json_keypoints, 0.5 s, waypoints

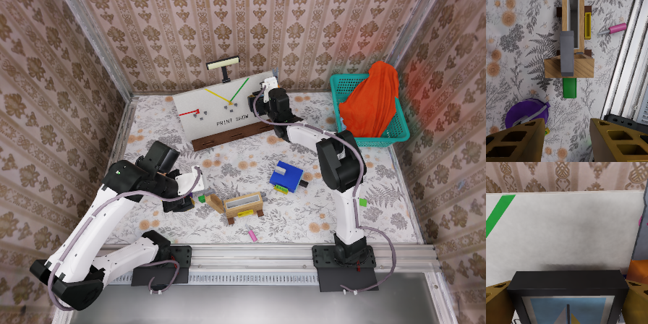R 570 -48 176, 91 29 -30, 31 -95 0, 76. L 131 180 227, 17 -37 -91, -96 -27 -7, 34. Camera -165 4 949, 49 2 -87, 0 -100 -3
{"right": {"points": [460.7, -83.8, 211.7, 554.9, -2.8, 176.1, 584.4, -94.1, 175.7]}, "left": {"points": [110.4, 224.5, 336.5, 105.1, 172.4, 225.3, 156.7, 187.1, 228.9]}}

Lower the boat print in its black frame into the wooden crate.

{"right": {"points": [403.1, -88.5, 211.1, 499.0, -10.0, 181.5, 524.3, -91.2, 172.0]}, "left": {"points": [154.1, 260.5, 305.7, 148.5, 191.2, 204.1, 200.1, 208.3, 204.3]}}
